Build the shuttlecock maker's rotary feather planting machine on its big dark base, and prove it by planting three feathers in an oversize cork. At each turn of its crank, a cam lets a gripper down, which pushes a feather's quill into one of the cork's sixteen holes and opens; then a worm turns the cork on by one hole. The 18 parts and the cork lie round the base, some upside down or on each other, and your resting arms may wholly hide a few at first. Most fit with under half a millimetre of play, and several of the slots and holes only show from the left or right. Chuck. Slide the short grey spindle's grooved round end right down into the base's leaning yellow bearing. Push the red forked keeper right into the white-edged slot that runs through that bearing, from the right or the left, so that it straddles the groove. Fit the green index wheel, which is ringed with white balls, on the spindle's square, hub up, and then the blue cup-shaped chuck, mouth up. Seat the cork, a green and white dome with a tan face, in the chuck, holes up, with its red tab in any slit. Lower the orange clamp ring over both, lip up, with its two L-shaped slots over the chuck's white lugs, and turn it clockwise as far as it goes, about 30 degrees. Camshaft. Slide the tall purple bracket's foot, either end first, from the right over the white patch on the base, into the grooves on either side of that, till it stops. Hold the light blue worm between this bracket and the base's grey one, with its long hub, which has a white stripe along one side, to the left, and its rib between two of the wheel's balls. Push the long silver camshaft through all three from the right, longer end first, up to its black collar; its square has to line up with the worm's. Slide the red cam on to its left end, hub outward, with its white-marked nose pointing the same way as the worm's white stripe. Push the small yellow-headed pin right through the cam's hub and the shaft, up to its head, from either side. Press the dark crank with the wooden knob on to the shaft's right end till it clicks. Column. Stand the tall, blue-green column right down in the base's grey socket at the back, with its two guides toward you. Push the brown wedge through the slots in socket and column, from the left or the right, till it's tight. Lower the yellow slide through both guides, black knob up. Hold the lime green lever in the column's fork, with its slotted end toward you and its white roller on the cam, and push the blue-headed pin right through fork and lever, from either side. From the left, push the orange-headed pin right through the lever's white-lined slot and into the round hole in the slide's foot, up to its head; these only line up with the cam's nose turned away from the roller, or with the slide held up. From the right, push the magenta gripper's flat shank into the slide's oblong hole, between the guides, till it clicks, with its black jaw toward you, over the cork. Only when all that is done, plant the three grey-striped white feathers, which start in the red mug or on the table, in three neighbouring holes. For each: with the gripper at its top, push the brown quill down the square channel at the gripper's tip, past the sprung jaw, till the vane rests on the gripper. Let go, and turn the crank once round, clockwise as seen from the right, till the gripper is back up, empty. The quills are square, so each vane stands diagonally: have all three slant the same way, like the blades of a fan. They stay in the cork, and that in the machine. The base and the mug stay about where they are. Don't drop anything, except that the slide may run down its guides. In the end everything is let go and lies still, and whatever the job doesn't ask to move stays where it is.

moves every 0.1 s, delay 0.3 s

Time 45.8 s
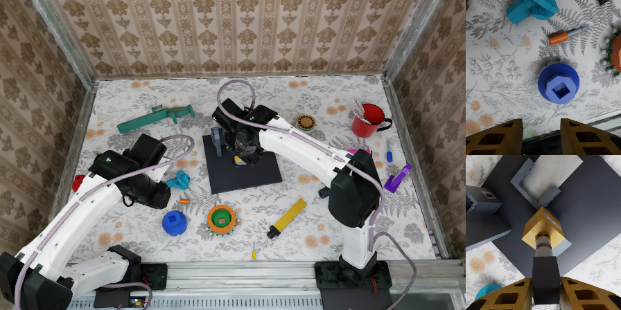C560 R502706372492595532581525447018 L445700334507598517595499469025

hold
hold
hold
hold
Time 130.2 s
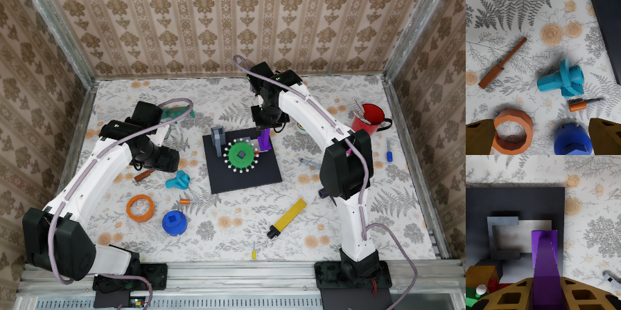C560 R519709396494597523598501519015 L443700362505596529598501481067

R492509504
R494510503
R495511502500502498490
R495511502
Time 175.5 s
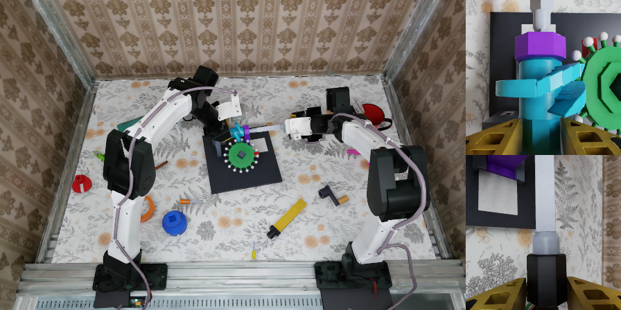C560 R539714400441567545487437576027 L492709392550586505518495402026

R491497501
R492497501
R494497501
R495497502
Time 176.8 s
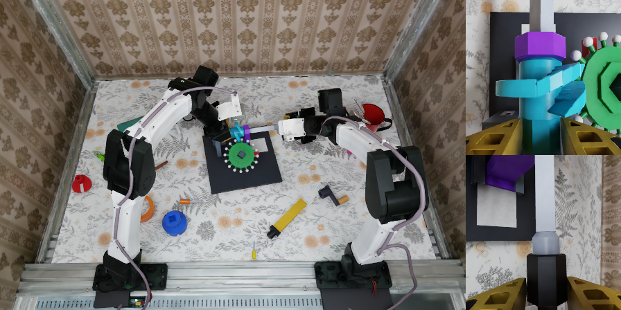C560 R534713399441566546487436576027 L492709392550586505518495402026

R501498502
R501499502
R500499502
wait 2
R498500500500499500509 L500500500500500500509
R495500499500498501500
R492500498499497501500
R489500498499497502500
R487500497499496503500
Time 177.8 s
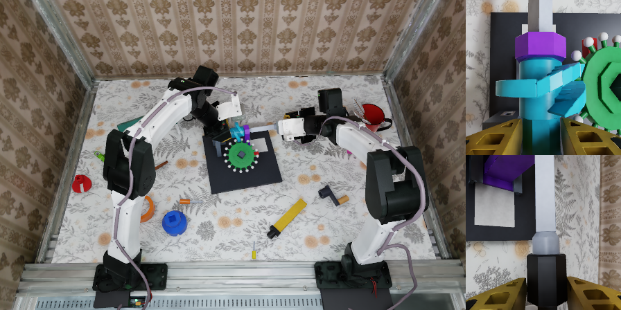C560 R534713399441566547487435575027 L492709392550586505518495402026

R489500498499497503500
R488500497498497503500
R486501496498498503500
R487501496497498503500
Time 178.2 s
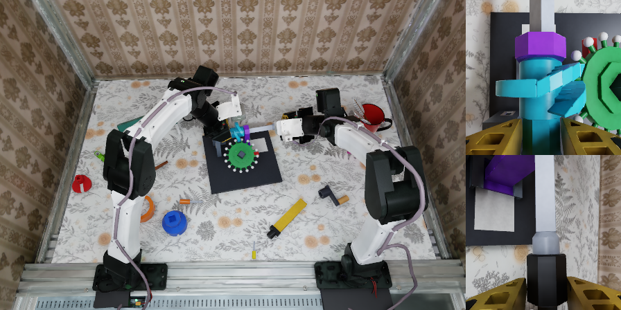C560 R532713399440565547486434574027 L492709392550586505518495402026

R485501496497498503500
R487502496497498503500
R488502496497499502500
R488502496497499502500
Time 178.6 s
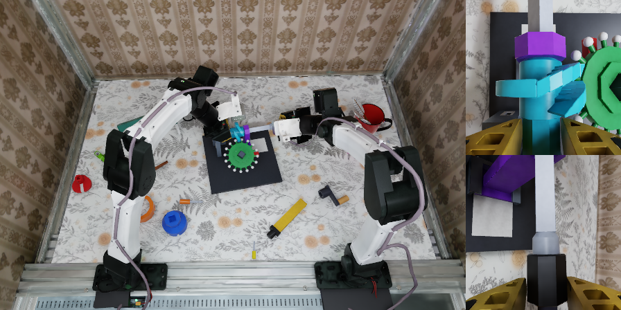C560 R530712399440565547485434573027 L492709392550586505518495402026

R487502496497499502500
R489503496497499502500
R488503496497499502500
R485502496497499503500
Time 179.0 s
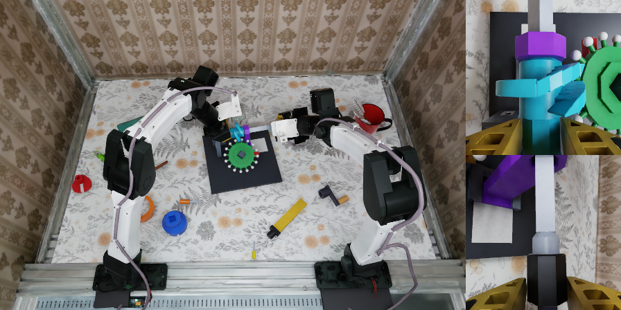C560 R528712398439565546485434573027 L492709392550586505518495402026

R485502496497499503500
R483502495497498503500
R481501494497497504500
R481501494497497504500
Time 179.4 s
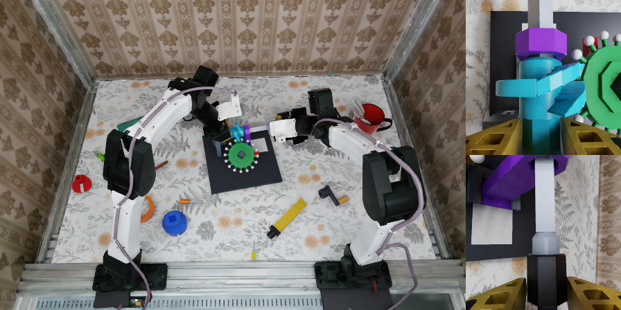C560 R528712399441565547485434574027 L492710392550586505518495402026

R481501495498498503500
R481502496498499503500
R483502496498498503500
R489503497497499503500
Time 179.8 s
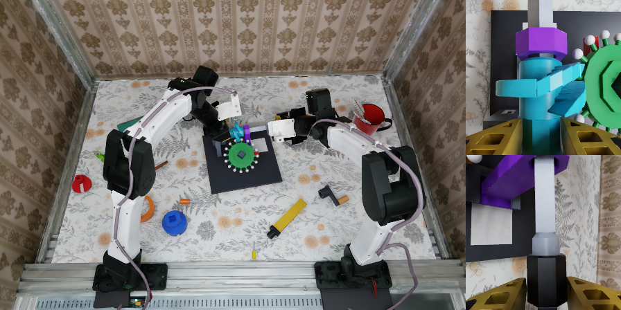C560 R527713399442566548486434574027 L492710392550587505518495402026

R493503498497499503500
R493503498497499503500
R494503498497499503500
R494503498497499503500
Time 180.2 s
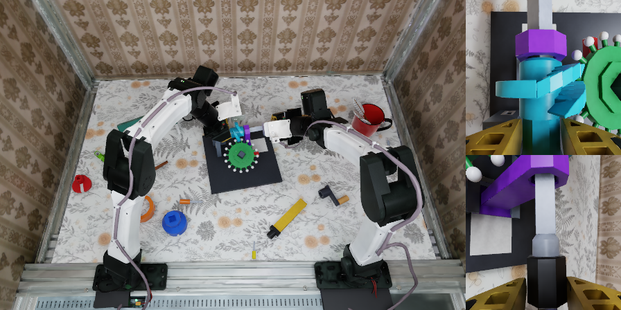C560 R524712398442566548485434574027 L492709392550586505518495402026

R494503498497499503500
R494503498497499503500
R494503498498499502500
R495502499498499502500
R497502500
R499502501
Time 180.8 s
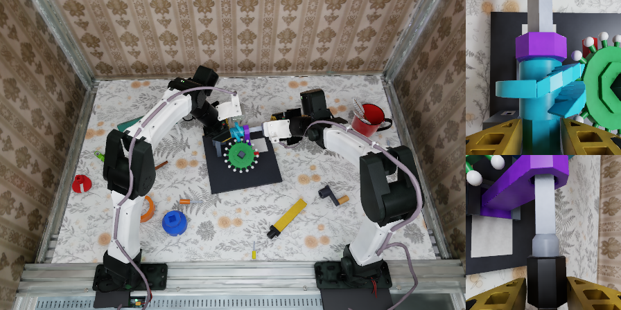C560 R524713398441566547486435574027 L492709392550586505518495402026

R500502501
hold
hold
R502501501
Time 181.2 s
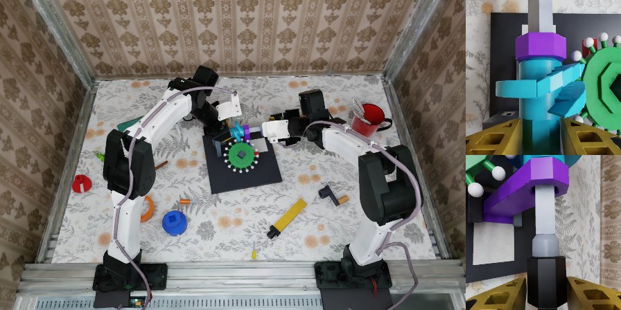C560 R522713397440565546487435575027 L492709392551586505518495402026

R502501501
R502501501
R502500500
R502500500
R502500500
R502500500
R502501500
R502501500
R502501500
R502501500 L498499499500500500514
L498498498499500501513
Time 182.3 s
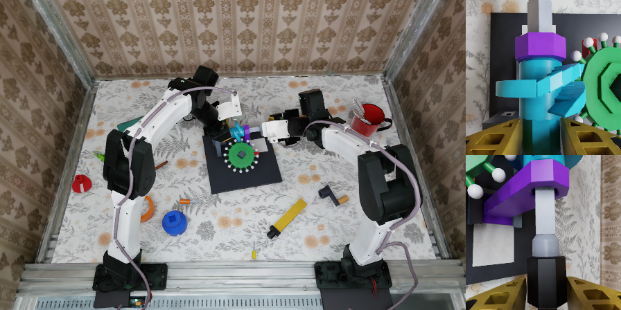C560 R522713397439565545487435575027 L492709392551586505518495402026

R502500501 L491491496499500501507
L484484494498501501500
L476474493498501502500
L469463494499501503500
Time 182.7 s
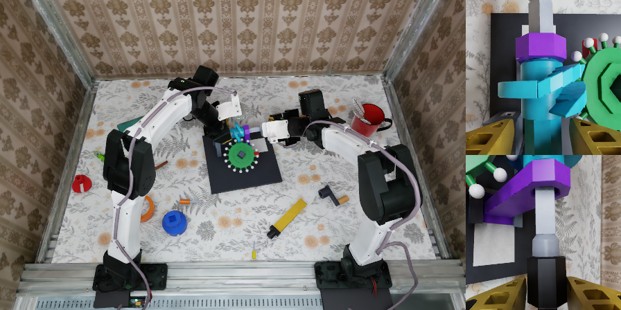C560 R522713397439565545486435575027 L492709392551586505518495402039

L459460497502499504506
L450464497503498505506
L448473495502498507500
L446484497502498509500
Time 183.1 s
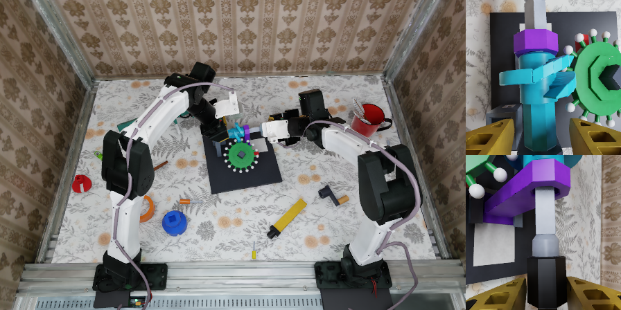C560 R522713397439565545486435575027 L489704391550586504516496401040

L444492499503497511500
L441496500504497513500
L453499498502497511500
L453504496502497512500
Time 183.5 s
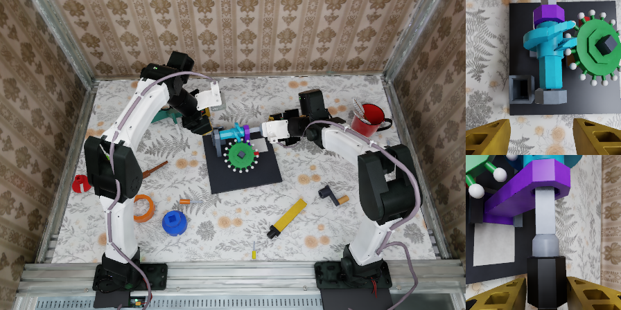C560 R522713397439566545486435575027 L477695392549587509518501402044

L450509496501497513500
L443511497502496514500
L452507499501496512500
L452508498502496513500
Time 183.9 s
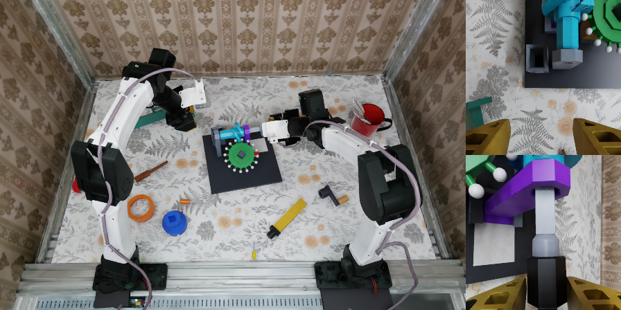C560 R522713397439566545486435575027 L466693393543589515520507402044

L452509497502497513500
L445512495502496515500
L452509498502496512500
L452510498502496513500
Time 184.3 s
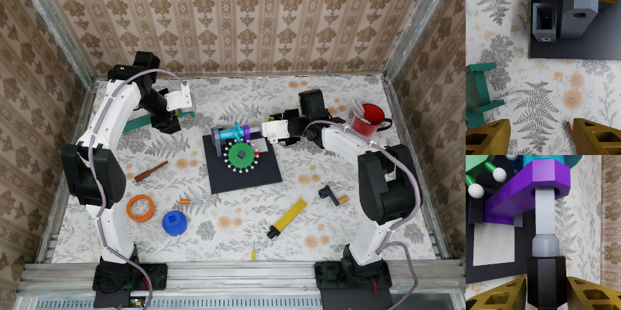C560 R522713397439566545486435575027 L454695393536592518522510403044

L451511496501497514500
L445514493500497515500
L453510495500497513500
L453511493500497514500
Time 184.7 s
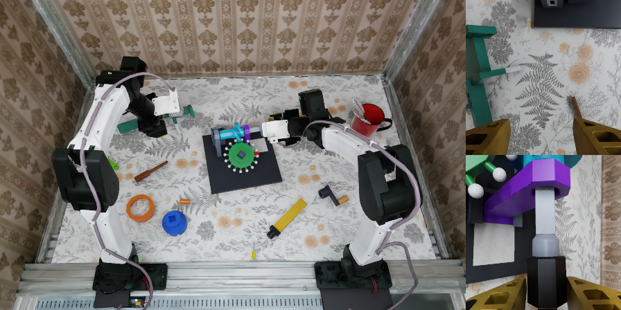C560 R522713397439566545486435575027 L443698392528594520523513404044

L452512491500497514500
L446515488499497515500
L453511491499497513500
L454511490499497514500
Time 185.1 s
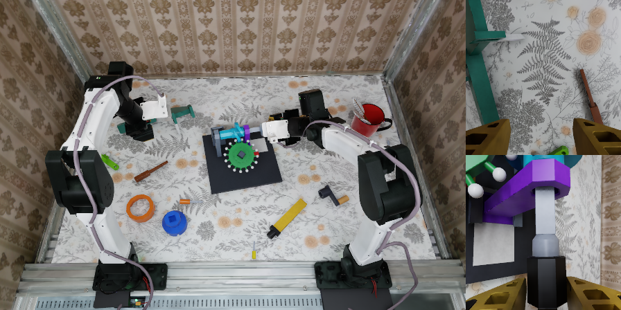C560 R522713397439566545486435575027 L432702390520596521524516404044

L453512487498498515500
L447515483497497516500
L454511486497497514500
L454511485497497514500
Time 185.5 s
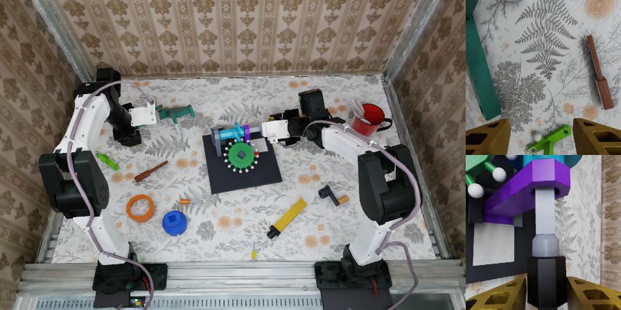C560 R522713397439566545486435575027 L422705388512597521524518405044

L454511483496497515500
L447514479495497516500
L455511482495497514500
L455511481494497514500
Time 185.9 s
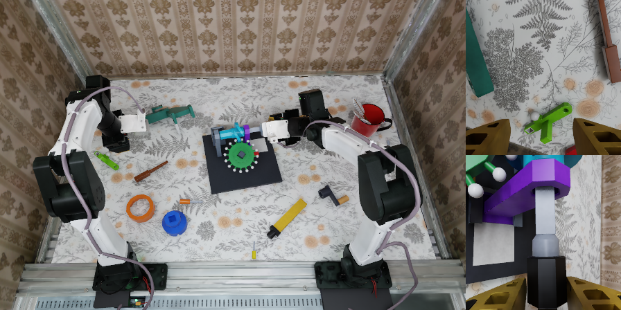C560 R522713397439566545486435575027 L412709385503598520524519405044

L455512479494498514500
L449515474492497515500
L456512476493497513500
L458511476492497513500
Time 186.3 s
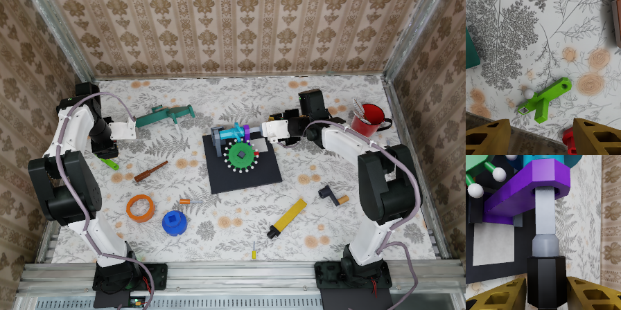C560 R522713397439566545486435575027 L401713382494598518525518405044

L460512475492497512500
L458514471491496512500
L461513472491496511500
L467511475491497510500
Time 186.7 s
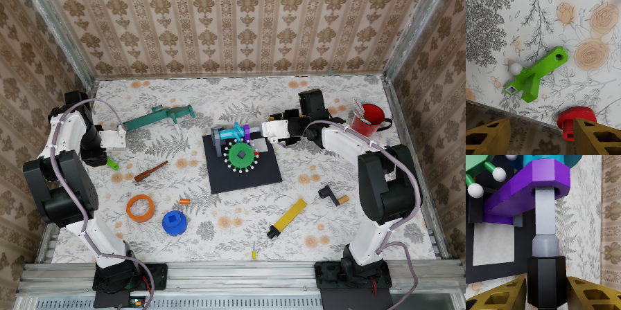C560 R522713397440566545486435575027 L392717377487598514525517405044

L472510479492497508500
L475511479492497507500
L476512479492497507500
L479512479491497506500
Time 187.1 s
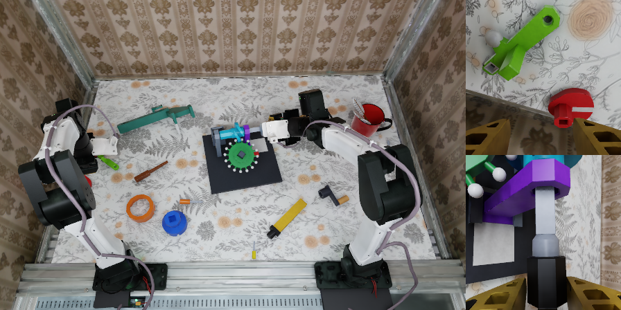C560 R522713397440566545486435575027 L384721372481598510527515405044

L481512480491498506500
L481512480491497505500
L482513479491497505500
L482514479491497505500
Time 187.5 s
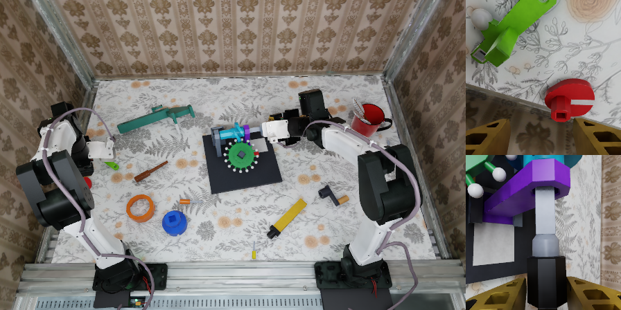C560 R522713397440566545486435575027 L380722371478597509527515405044

L484513480491497504500
L487512482491498504500
L488510484491498504500
L489510484491498504500
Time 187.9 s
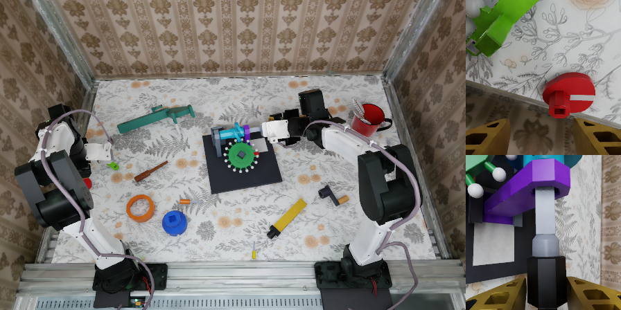C560 R522713397440566545486435575027 L378723369477597508528514405044

L489510483491498503500
L490511484491497503500
L491510485492498503500
L494510488494498502500
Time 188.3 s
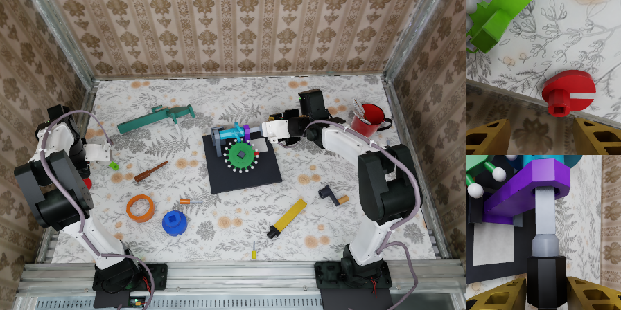C560 R522713397440566545486435575027 L377723369476597508527514405044

L498507492495499500500
L499503496
hold
L501498499
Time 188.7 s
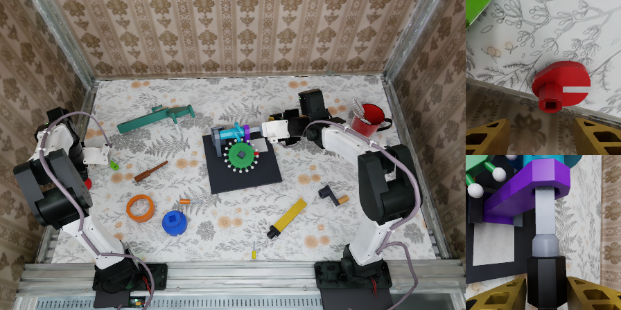C560 R522713397440566545486435575027 L375725366473596502529510405044

L501497500
L501497500
L500497501
L500497502
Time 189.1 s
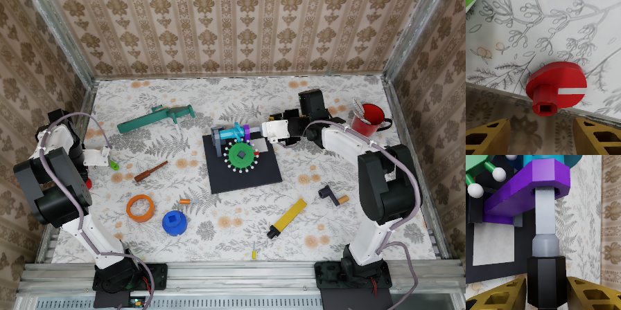C560 R522713397440566545486435575027 L374726365473596500529508405044

L500497503
L499497503
L500497503
L500498502
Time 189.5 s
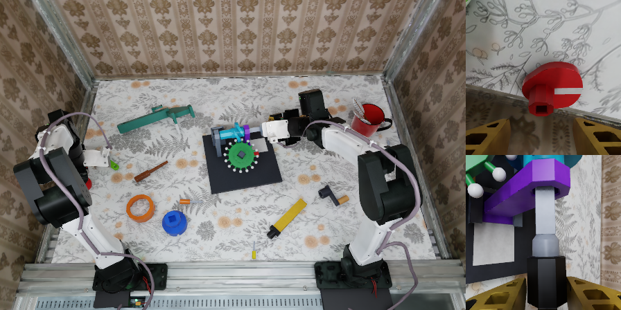C560 R522713397440566545486435575027 L375726365474597499529507405044

hold
hold
hold
R497500499
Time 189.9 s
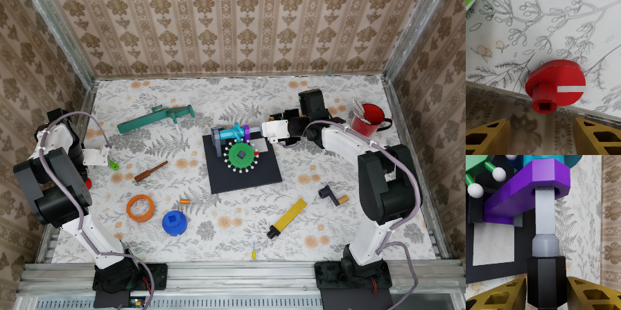C560 R522713397440566545486435575027 L374726365474596500529508405044

R494499498500499501500
R492498497
R490497496499498501500
R489497496
R487496495499497502500
R485496494499497502500
R483496494499497503500
R483496494499497503500
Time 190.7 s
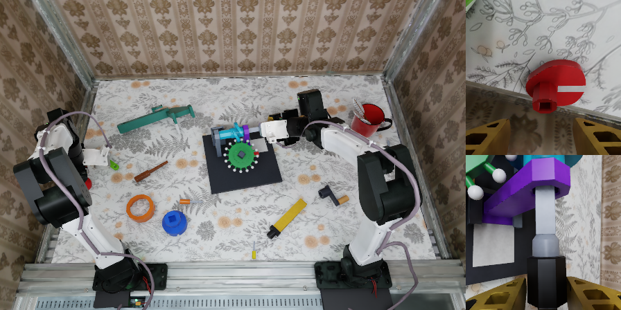C560 R522713397440566546486435575027 L374726365473596500529508405044

R482496493499497503500
R481496494499497503500
R482496494499496503500
R481496494499496503500
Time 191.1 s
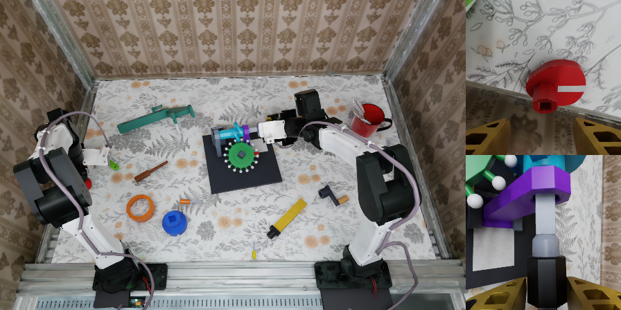C560 R520713397441566546486436575027 L374726365473596500529508405044

R481496494499496504500
R482496494499496504500
R481497495499496504500
R480497495500496504500
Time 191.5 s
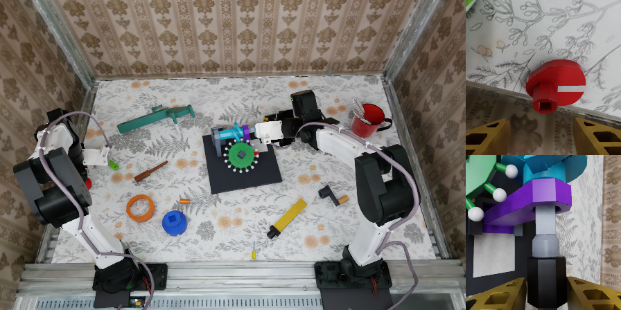C560 R518713397441567546486436575027 L374726365473596500529508405044

R480496495500496504500
R479497495500496504500
R479496495500496504500
R480497496500496504500
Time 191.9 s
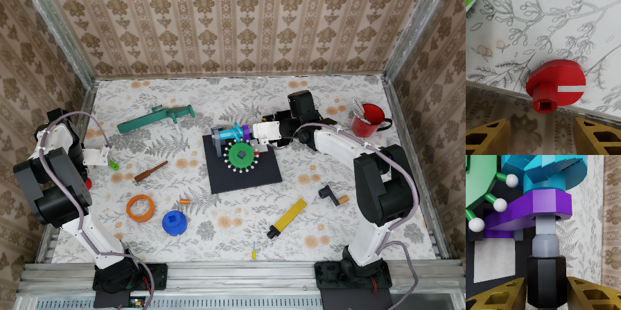C560 R516713396442567546486436575027 L374726365473596500529508405044

R480496496500496504500
R479496496500495504500
R479496496500495504500
R478497496500495504500
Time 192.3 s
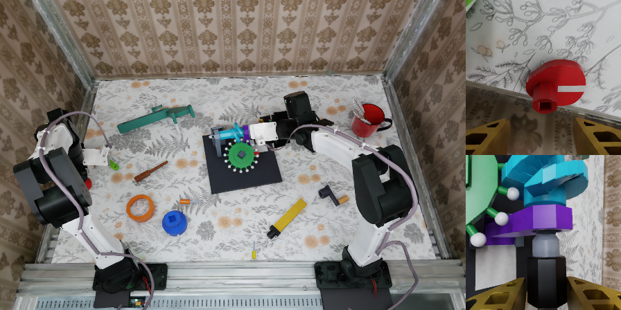C560 R514713395442567546486436576027 L374726365473596500529508405044

R477497496500495504500
R478498496500495504500
R477497495500494506500
R475495493500492507500
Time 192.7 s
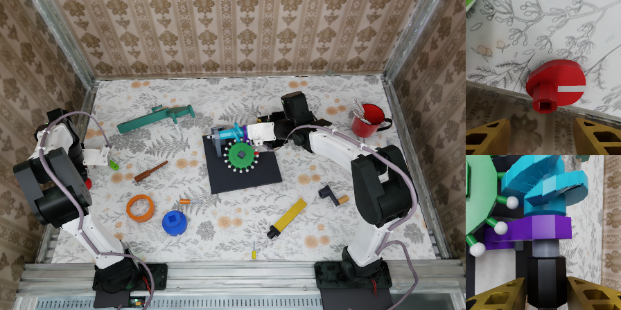C560 R513712395443567547486436575027 L374726365473596500529508405044

R473494492500491507500
R471493491500490508500
R468492489500489509500
R466491488500488510500
R464490487500487510500
R461489485500486511500
R500500500500500500500
hold
R498500499
R497500499
R495500499500497502500
R493501499500495504500
R492500497496495503500
R492498494493496502500
R491496495497496501500
R491494496503495502500
R492494499508494503500
